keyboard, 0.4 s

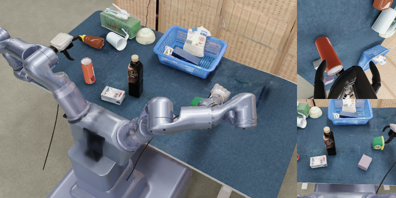R 270 1095 917, -62 69 39, 53 0 85, 89, tips -37 80 129, -49 152 135, -46 76 90, -56 72 72, -63 75 50. L -366 1040 1195, 71 70 10, 37 -48 79, 96, tips 30 74 132, 43 155 135, 39 78 82, 46 79 64, 56 80 46. Camera 1207, 0 77 64, 100 0 0

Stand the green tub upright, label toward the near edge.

R> a9 f25 w6 i3 j4 z8
